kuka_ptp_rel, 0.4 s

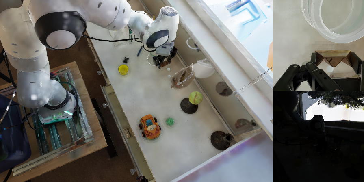R joints -12 21 10 -117 -16 140 95, 604 -43 50, 4 -11 -99, 100 9 3, 64. Camera 236 -462 877, 17 37 -91, 91 -42 0

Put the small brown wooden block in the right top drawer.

PTP_REL {A1 0.16, A2 -0.04, A3 -0.24, A4 -0.08, A5 0.46, A6 0.03, A7 -0.33}
GRIP(23.2)
